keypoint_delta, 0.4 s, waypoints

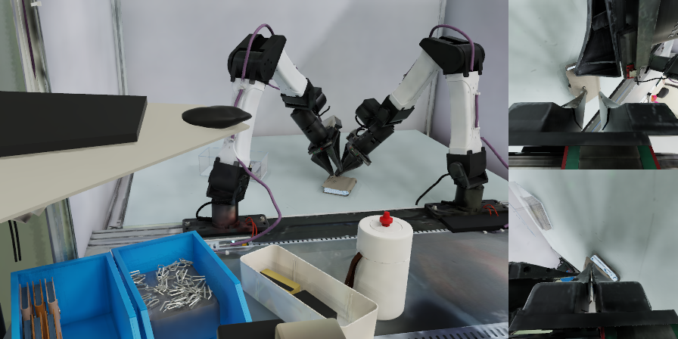R 249 503 1352, -70 71 6, 71 70 -8, 0. L 232 475 1306, 62 78 -1, 71 -57 -42, 24. Camera 534, 0 35 94, 100 0 0

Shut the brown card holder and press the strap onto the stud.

R503508497509512500511510499 L505513493488512499492504495
